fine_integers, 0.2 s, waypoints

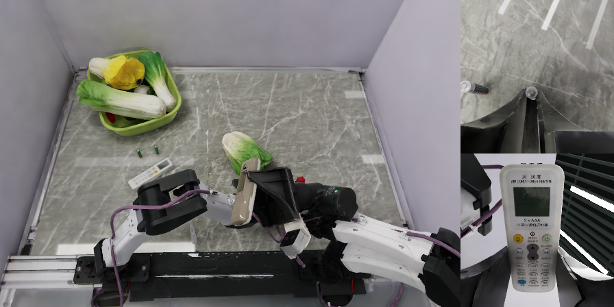R 79 -39 394, -28 84 46, -12 -50 86, 49. L 180 -216 19, 33 -81 -47, -92 -38 0, 14. Camera -186 11 961, 51 -3 -86, -2 -100 3
7917,-3904,39393,4653,-15432,-26515,4901,18000,-21603,1867,19079,-12730,11357,1434

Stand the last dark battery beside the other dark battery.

7916,-3904,39393,4661,-15433,-26510,599,17812,-21428,1583,19173,-12921,11271,1543
